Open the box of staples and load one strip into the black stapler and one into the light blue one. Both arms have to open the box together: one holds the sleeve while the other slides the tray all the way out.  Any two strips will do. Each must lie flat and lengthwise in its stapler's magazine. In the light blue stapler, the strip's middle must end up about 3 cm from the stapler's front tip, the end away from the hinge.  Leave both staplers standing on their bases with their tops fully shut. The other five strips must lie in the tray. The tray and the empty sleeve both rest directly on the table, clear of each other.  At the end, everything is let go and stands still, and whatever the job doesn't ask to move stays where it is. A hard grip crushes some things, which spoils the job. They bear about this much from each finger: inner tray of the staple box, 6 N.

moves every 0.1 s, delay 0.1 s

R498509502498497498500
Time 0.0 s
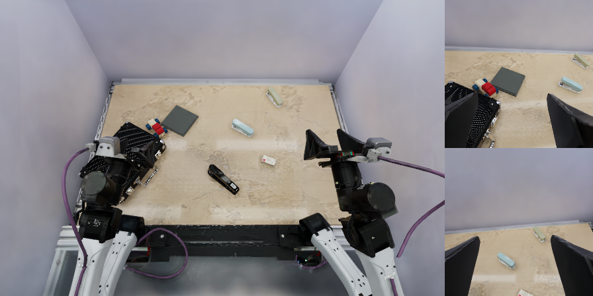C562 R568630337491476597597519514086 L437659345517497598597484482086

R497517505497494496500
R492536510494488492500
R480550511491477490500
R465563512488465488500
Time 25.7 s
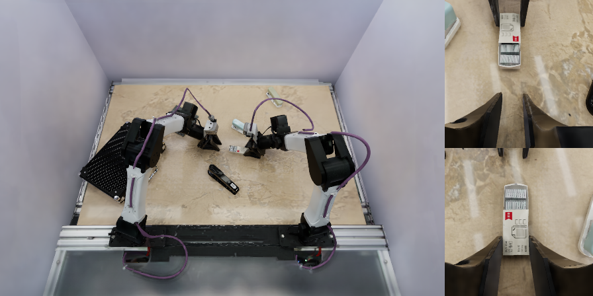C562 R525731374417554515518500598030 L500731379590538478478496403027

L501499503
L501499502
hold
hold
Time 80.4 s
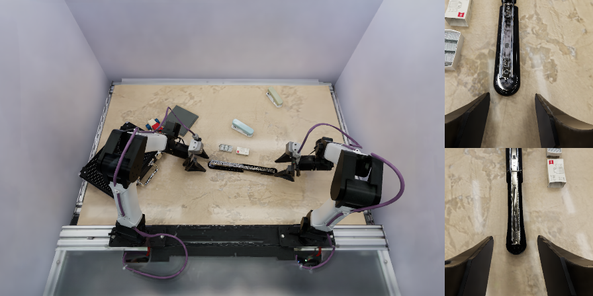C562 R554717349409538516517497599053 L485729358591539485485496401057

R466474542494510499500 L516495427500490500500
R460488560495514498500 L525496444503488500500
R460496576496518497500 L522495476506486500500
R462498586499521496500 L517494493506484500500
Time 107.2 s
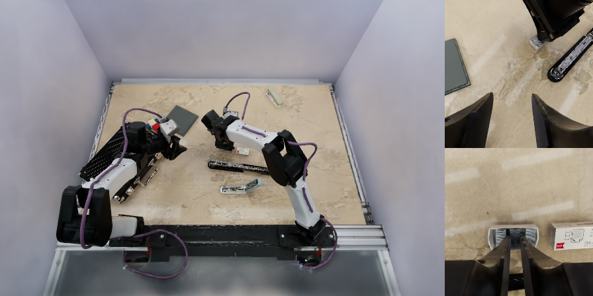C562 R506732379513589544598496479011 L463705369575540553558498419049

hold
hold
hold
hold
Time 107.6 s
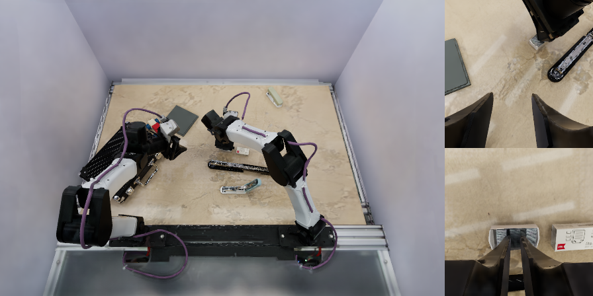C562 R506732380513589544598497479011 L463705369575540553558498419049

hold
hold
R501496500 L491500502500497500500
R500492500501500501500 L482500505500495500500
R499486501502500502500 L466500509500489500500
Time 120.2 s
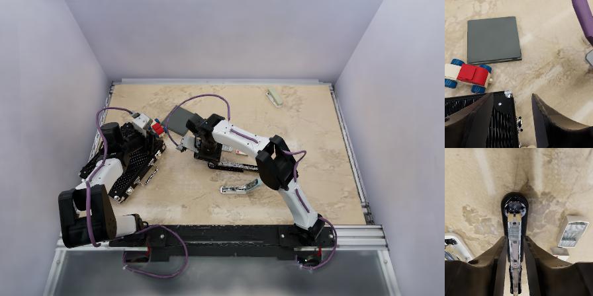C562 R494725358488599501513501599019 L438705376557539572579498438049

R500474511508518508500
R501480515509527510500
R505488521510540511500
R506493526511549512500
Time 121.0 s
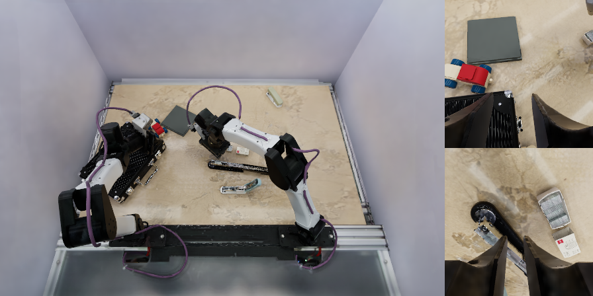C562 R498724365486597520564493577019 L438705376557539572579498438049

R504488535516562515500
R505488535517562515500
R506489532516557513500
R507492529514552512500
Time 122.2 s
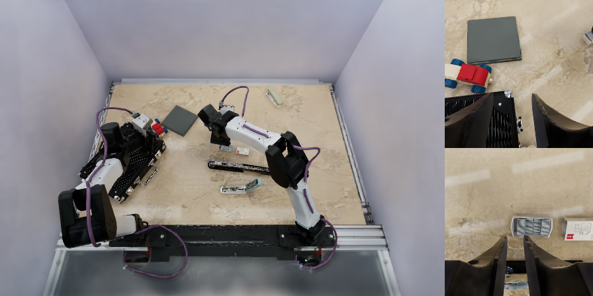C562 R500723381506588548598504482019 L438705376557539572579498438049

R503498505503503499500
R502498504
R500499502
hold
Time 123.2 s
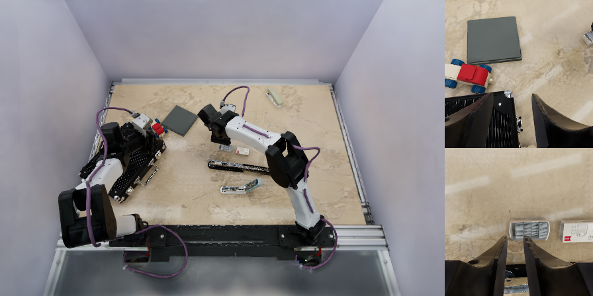C562 R501723382508586550598503479019 L438705376557539572579498438049

R502519497496499497500
R502517496496499497500
R502513497497499498500
R501507497
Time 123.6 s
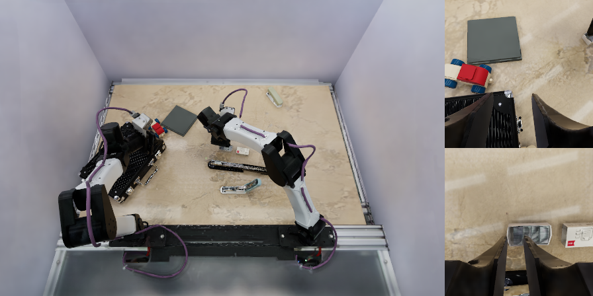C562 R501728382511587547598500479019 L438705376557539572579498438049

R501503498
R500502498
R500502498
R500502498
R500502498
R501502498
R500502498
R500502498
R500502498
R500502498
R500502498
R500502498
R501504498
R502505497498499499500
R502505497
R502505497
R502504497
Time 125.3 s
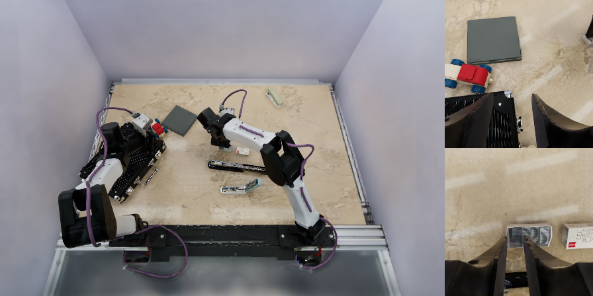C562 R502729382511588547598499479019 L438705376557539572579498438049

R502503498
R502503498
R502502498
R502502498
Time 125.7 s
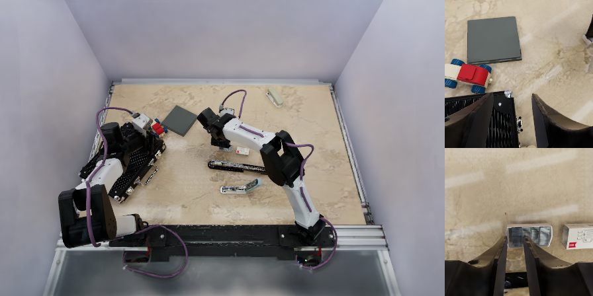C562 R502729381511588546598499479019 L438705376557539572579498438049

R502502498
R501501499
hold
hold
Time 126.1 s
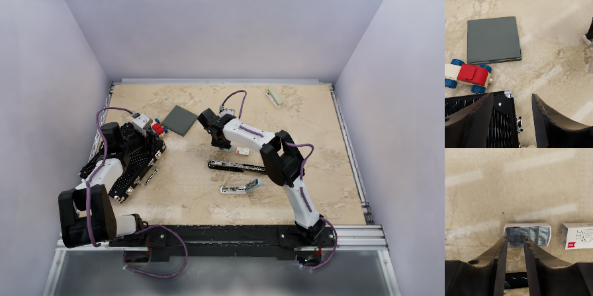C562 R502730381511588546598498480019 L438705376557539572579498438049

hold
R500501500
R501504499499500499500
R501506499
R501508499498500498500
R501505499
R500502500
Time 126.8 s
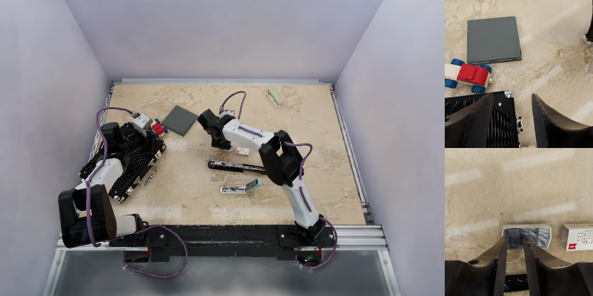C562 R502732380512589544598497480019 L438705376557539572579498438049

R500498500
R500498500
R500498501
R500498501
R500498500
R500498501
R499498501
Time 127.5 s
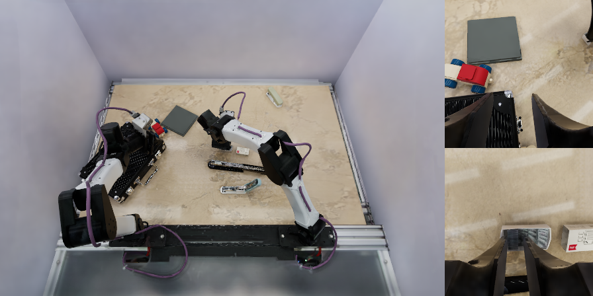C562 R503732380513589544598496480019 L438705376557539572579498438049

R499498501
R499498501
R499498501
R499498501
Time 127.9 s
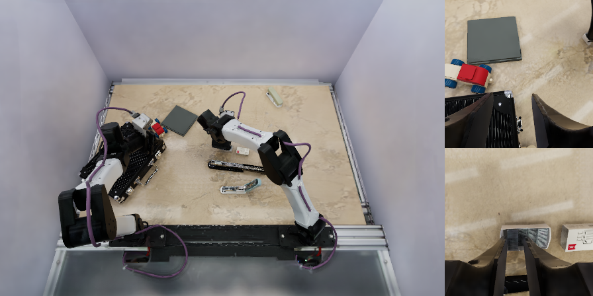C562 R503732380513589543598495480019 L438705376557539572579498438049

R499498501501500501489
R499498501501500501489
R499498501501500501492
hold
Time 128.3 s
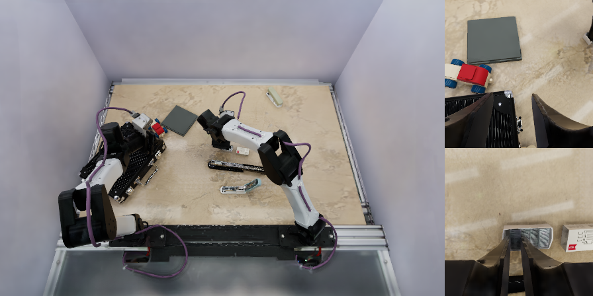C562 R503732380513589544598496480011 L438705376557539572579498438049

hold
hold
hold
hold
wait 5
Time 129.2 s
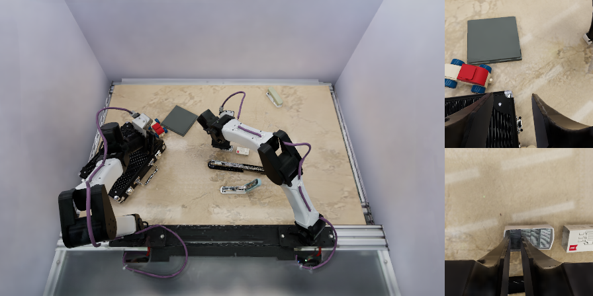C562 R502732381513589544598496480011 L438705376557539572579498438049

hold
R500495500
R499491501502500501500
R498485502503500502500
R497479503504500503500
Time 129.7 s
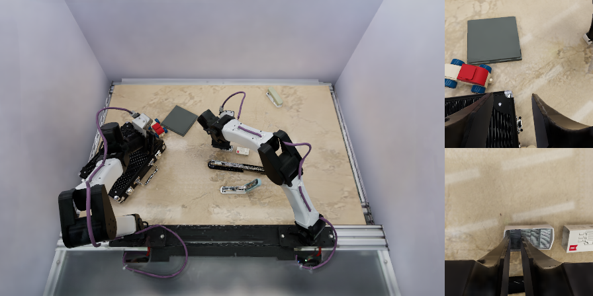C562 R502732380513589544598496480011 L438705376557539572579498438049

R496471504504500504500
R496465504505500504500
R497457499503496502500
R498449493501492500500
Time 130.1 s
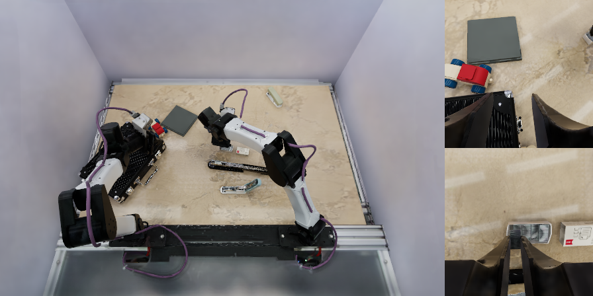C562 R502726381510588547598500480011 L438705376557539572579498438049

R498457480498478497500
R498468468496466495500
R498483455493456493500
R496495448492450491500
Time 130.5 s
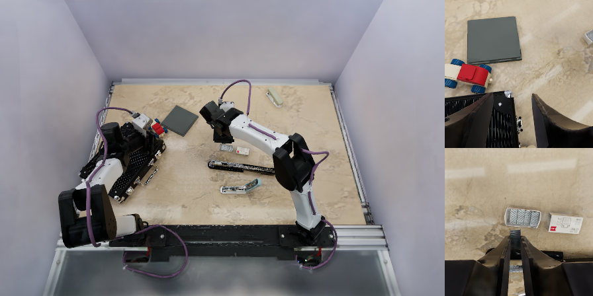C562 R504715377503588547600498497011 L438705376557539572579498438049

R491500450492448492500
R490500453492447493500
R490498454493447493500
R491496454493446494500
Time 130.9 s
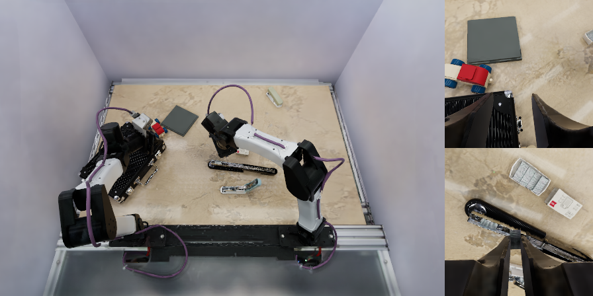C562 R504715361492593537590491543011 L438705376557539572579498438049

R492496452493446494500
R494497450492446493500
R497498448492447492500
R499500447491447491500
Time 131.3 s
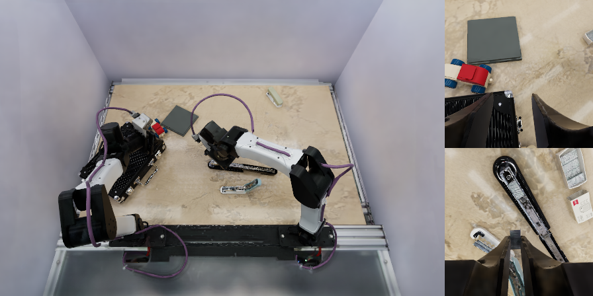C562 R503714349482595524558490581011 L438705376557539572579498438049

R501501448491449491500
R502501450491452491500
R503511463492465493500
R504519474493477495500
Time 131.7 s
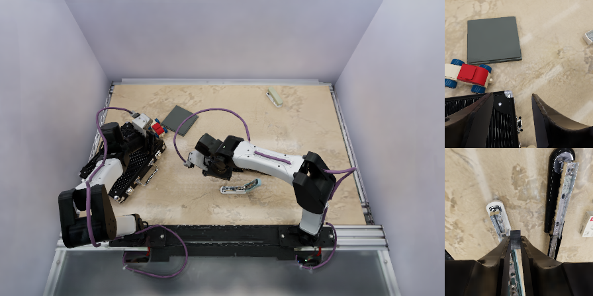C562 R502715336482598510514493599011 L438705376557539572579498438049

R504522485495488497500
R500520491496493499500
R494513495498496501500
R492508496498497502500
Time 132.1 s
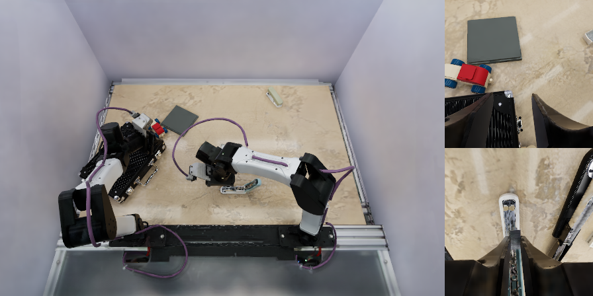C562 R505719331485599504501496600011 L438705376557539572579498438049

R493506496498498501500
R495506495497498500500
R496505494497498500500
R497505494497498500500
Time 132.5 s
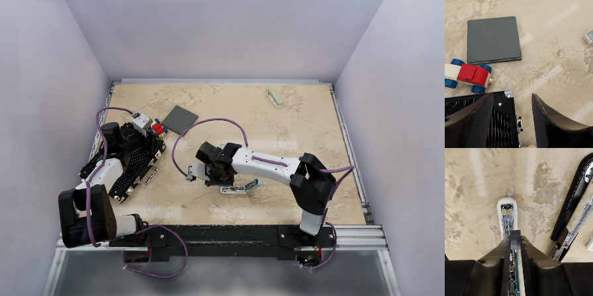C562 R504720332483598505500495600011 L438705376557539572579498438049

R497505494497498500500
R498505495497499499500
R498505496
R499504498
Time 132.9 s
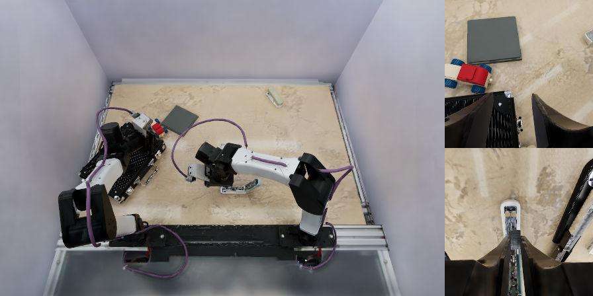C562 R504721331483598503499497600011 L438705376557539572579498438049

hold
R499497501
R499497501
R499497501
R499497501
R499497501
R499497501
R500497501
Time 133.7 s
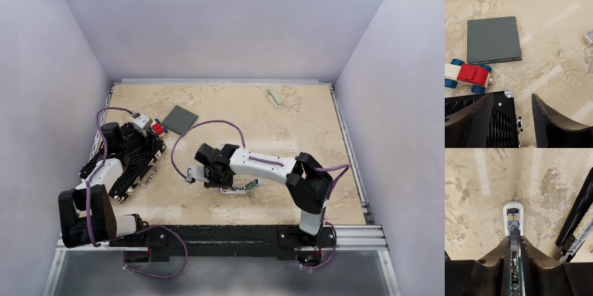C562 R503722330484599502499498600011 L438705376557539572579498438049

R501498500
hold
hold
hold
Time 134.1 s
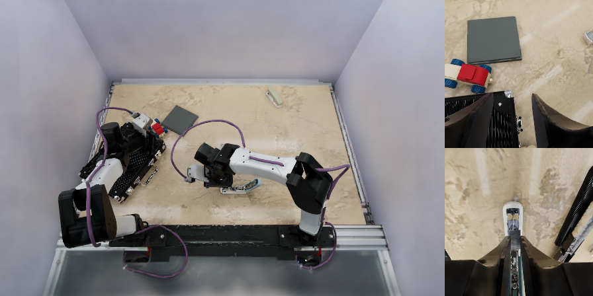C562 R503722330484599502499498600011 L438705376557539572579498438049

hold
R501502500
R502505500500500498500
R502508499
R503510499499500497500
R503510499499500497500
R503510499499500497500
R503509499
R502507499
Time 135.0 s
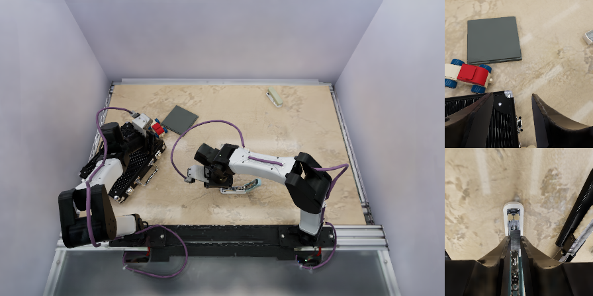C562 R503722330485599501499499600011 L438705376557539572579498438049

R502507499
R502505500
R502503500
R501502500
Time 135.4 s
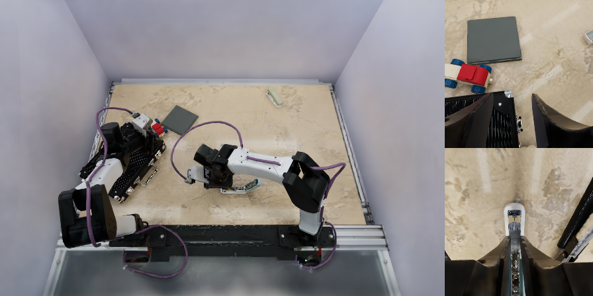C562 R504724330486599500499500600011 L438705376557539572579498438049

hold
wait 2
R500499501500501500500
R499496502500503501500
R499496502500503501500
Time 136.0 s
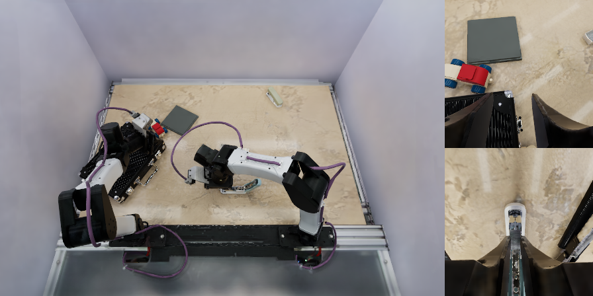C562 R504724330486599500499500600011 L438705376557539572579498438049

R499496502
R499496502
R499496502
R499496502
R499496502
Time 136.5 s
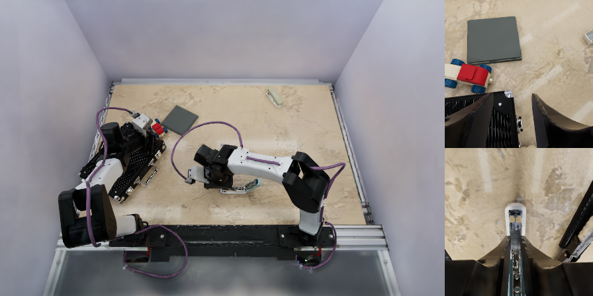C562 R504724330486599500500500600011 L438705376557539572579498438049

R499496502
R499496502
R499496502
R499497502
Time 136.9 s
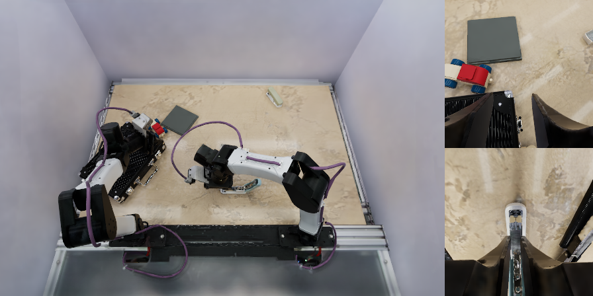C562 R504724330486599500501500600011 L438705376557539572579498438049

R499497501
R500498500
hold
hold
R500498501
R501498501501499500500
R501498501
R501499501
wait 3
R501501500
R501503500499499500500
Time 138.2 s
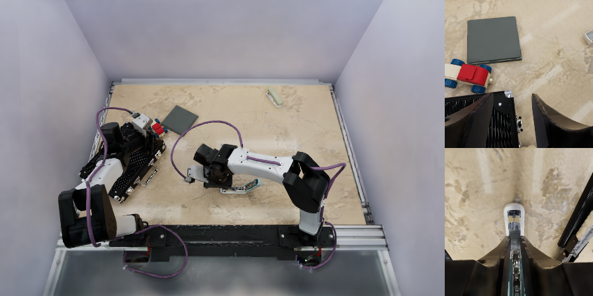C562 R503723330486599501501499600011 L438705376557539572579498438049

R502505499499499499500
R503508498498499498500
R503510498498499497500
R504511497498499497500
R504513497497499496500
R504515497497499496500
R504515497497499496500
R504515497497499496500
R504515497497499495500
R504515497497499496500
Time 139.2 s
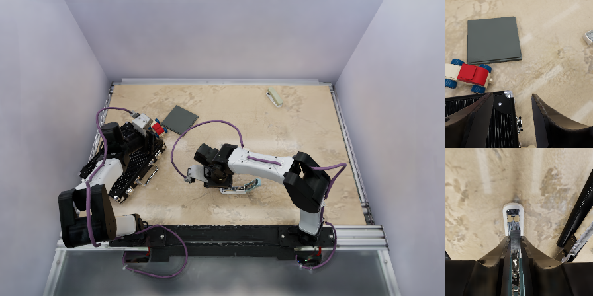C562 R504723330486599501500499600011 L438705376557539572579498438049

R504513497497499496500
R502506498
R502502499
hold
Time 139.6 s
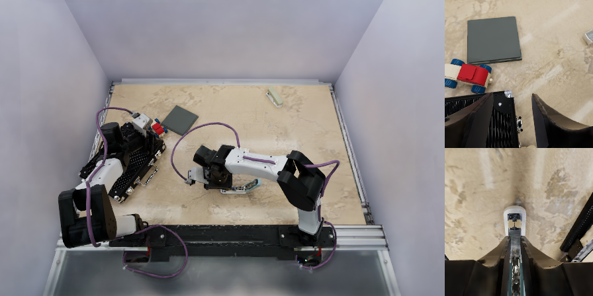C562 R504727330489599499500501600011 L438705376557539572579498438049

hold
R500500499500501500509
R500500499500501500509
R500500499500501500507
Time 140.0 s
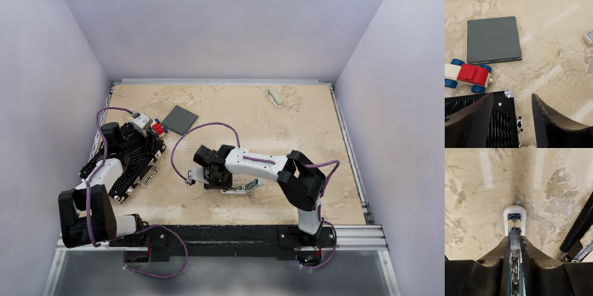C562 R504727330489599499499501600015 L438705376557539572579498438049

hold
hold
hold
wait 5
R500496500501500501500
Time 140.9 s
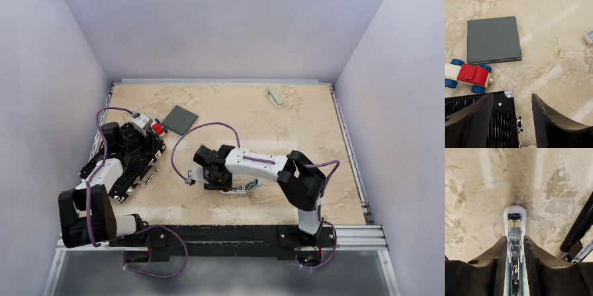C562 R504727330489599499500501600019 L438705376557539572579498438049

R499492501501500503500
R498491501502500509500
R497490501502500515500
R494488502503500523500
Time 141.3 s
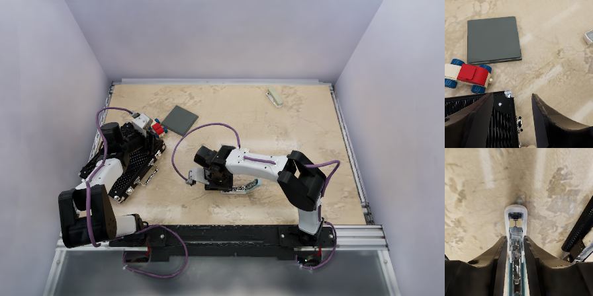C562 R505727330490599499500501600019 L438705376557539572579498438049

R486485505503500529500
R480486506503498533500
R476487506504497535500
R474487506504496533481
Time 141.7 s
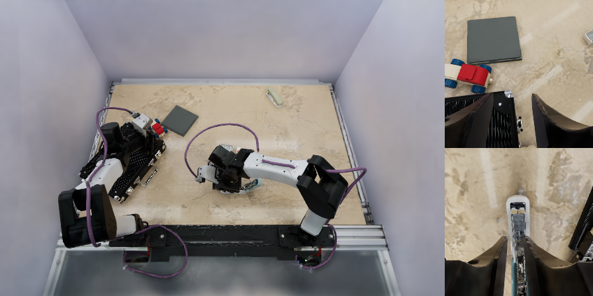C562 R509727329471596500505502600019 L438705376557539572579498438049

R474485506505495530481
R473483507505495524489
R475485506504495518500
R475486507504495514500
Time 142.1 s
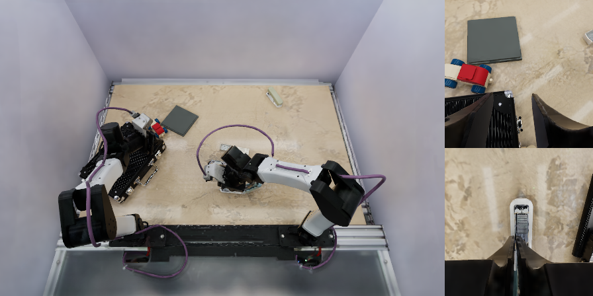C562 R508727329454589501506502600001 L438705376557539572579498438049

R477486506504495512500
R482488505504495509499
R485489504503496508500
R487491503503496507500
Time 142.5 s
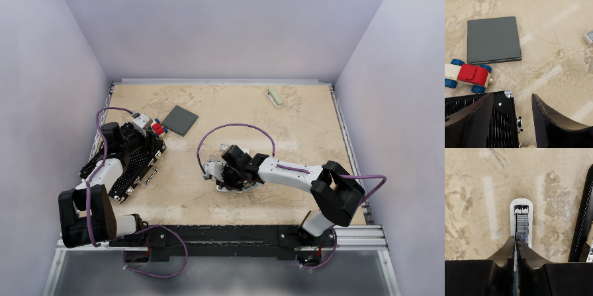C562 R505726330449586502505501600001 L438705376557539572579498438049

R491492503503497505500
R494494502502498503500
R497495501
R499496500
